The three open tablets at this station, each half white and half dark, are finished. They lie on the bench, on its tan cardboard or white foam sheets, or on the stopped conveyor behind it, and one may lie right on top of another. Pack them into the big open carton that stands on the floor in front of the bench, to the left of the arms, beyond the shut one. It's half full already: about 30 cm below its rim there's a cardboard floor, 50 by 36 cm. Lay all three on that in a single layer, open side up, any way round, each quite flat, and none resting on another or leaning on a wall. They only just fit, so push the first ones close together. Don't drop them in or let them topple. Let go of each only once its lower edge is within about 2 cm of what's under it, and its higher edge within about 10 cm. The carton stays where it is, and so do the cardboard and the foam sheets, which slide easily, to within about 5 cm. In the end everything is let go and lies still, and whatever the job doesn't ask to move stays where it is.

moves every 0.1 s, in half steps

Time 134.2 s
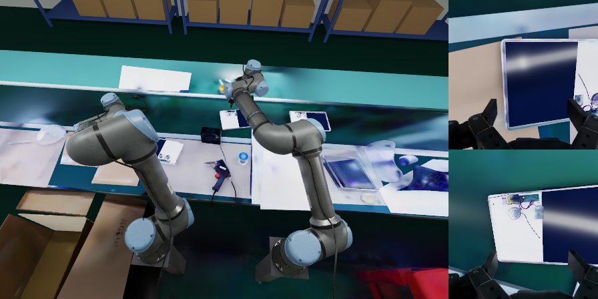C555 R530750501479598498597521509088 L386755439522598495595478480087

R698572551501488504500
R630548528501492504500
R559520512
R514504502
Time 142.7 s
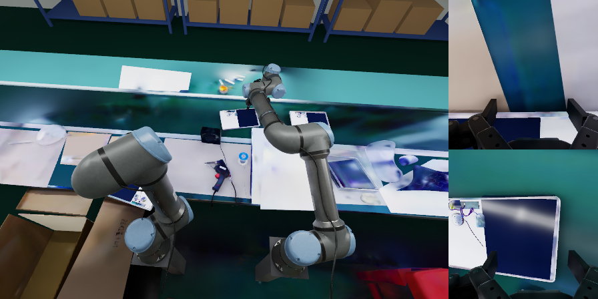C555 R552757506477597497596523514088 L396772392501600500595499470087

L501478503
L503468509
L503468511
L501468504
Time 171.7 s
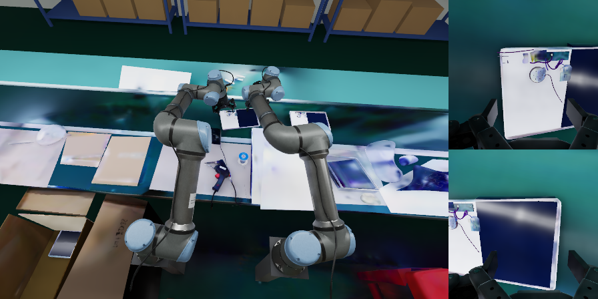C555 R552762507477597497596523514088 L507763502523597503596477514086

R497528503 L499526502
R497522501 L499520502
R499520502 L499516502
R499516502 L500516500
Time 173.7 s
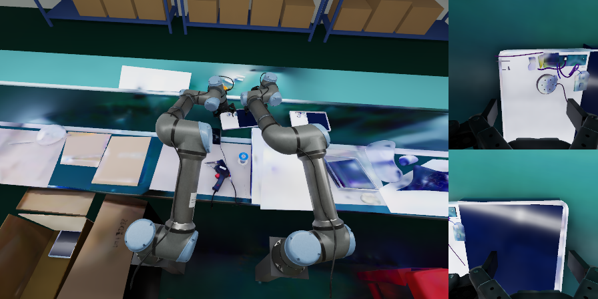C555 R550772508477597497596523514088 L508772502523597503596477514086

R494502498 L506500500
R494502498 L506500500
R494500500 L506500500
R494500500 L506500502
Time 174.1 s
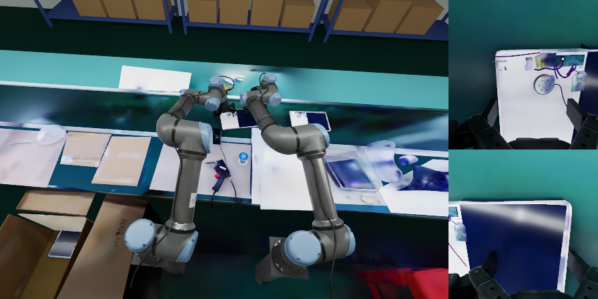C555 R550772507477597497596523514088 L509772502522597503596477514086

R494500500 L506500500
L506500500
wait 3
R498500499
R496500499 L504500499
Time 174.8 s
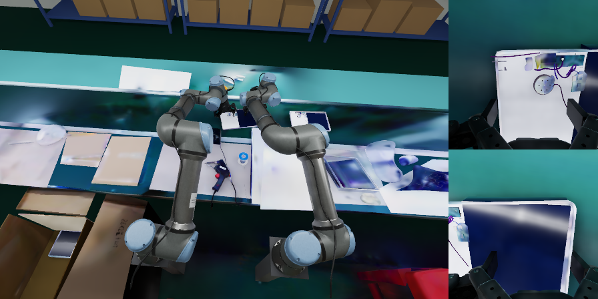C555 R549772507477597497596523514088 L509772503522597503596477514087

R496488499 L504488499
R496476499 L504476499
R496464499 L504466499
R497458501 L504458501
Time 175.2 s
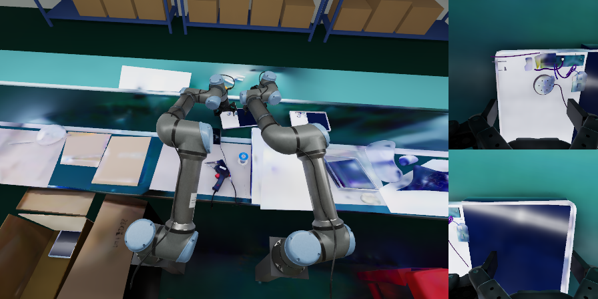C555 R549769507478597497596523513088 L509769502522597503596478514087

R497460501 L504460501
R497460501 L504460501
R497472501 L504472501
R496482499 L504482501
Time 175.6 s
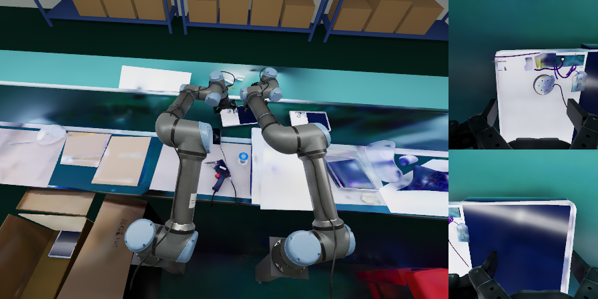C555 R549764507478597497596523513088 L509765502522597503596478514087

R496492499 L504490501
R496492499 L504492501
R497494501 L502492501
R497494501 L502492501
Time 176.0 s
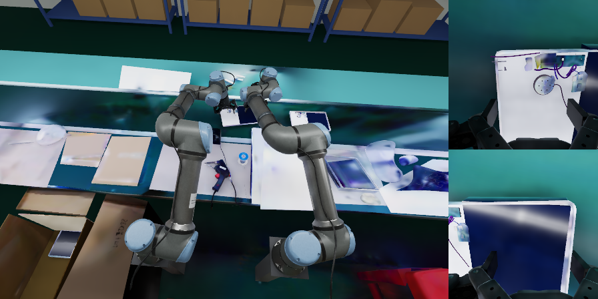C555 R549764507478597497596523513088 L509764502522597503596478514087

R496494499 L504492501
R497500497 L504494501
L504494501
R496496501 L502494501
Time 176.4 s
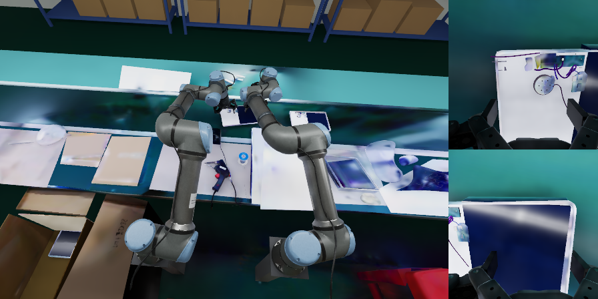C555 R549764507478597497596523513088 L509764503522597503596478514087

R496496501 L502494501
R496496499 L502494501
R496498499 L502494501
L502494501
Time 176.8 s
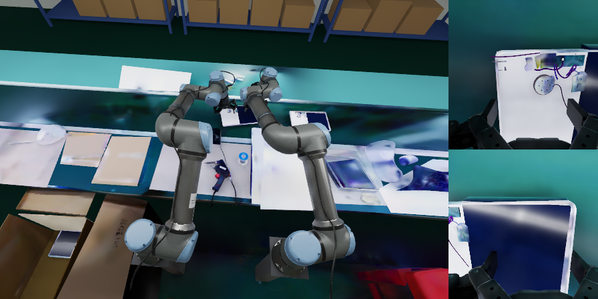C555 R549764507478597497596523513088 L509764503522597503596478514087

R496496499 L502494501
R496496499 L502494501
R496496499 L502494501
R496496499 L502494501
R496496499 L504494501
R505496491 L511494493
R514496483500502500500 L519494485
R520494475 L525496479500504500500
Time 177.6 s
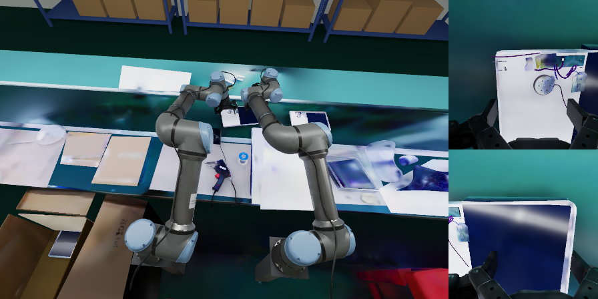C555 R550764506478597497596523513088 L510764501522597503596478514087

R520494475500504500500 L527494479
R518494476 L522494482
R517494478 L525492480503502499500
R519494479500502500500 L524492482
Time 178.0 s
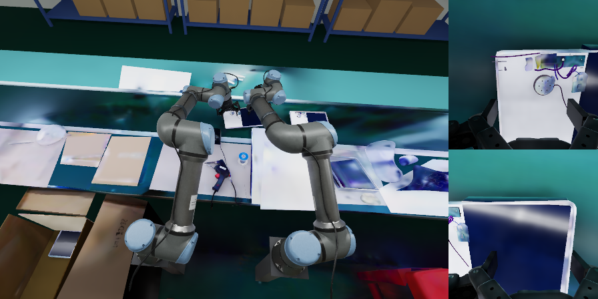C555 R554764501478597497597522511088 L514764498522598502597478512087

R520494475 L527492479503504499500
R520494475500504500500 L527494479
R517494478 L524494482500504500500
R517496478 L524494482
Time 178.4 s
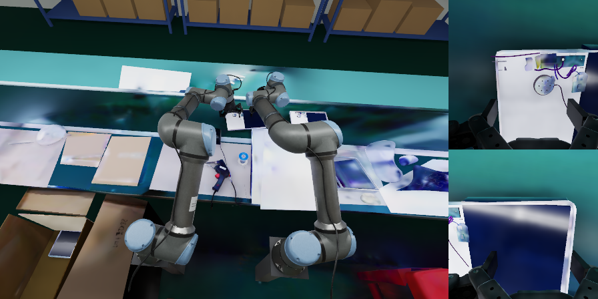C555 R558764497478598497597522509088 L518764494522598502597478511087

R518496476502502501500 L525492480500504500500
R520494475502504501500 L526494477
R520494475 L527492479503504499500
R519494479 L524494482
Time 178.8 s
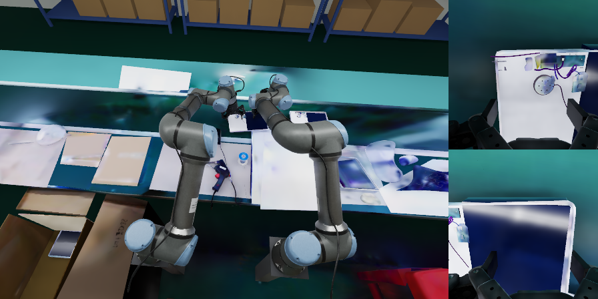C555 R562764493478598499597522508088 L522764490522598501597478509087

R518496476499502502500 L524494482501504498500
R517494478 L525494480
R520494475499504502500 L525492479501504498500
R520494475 L525492479
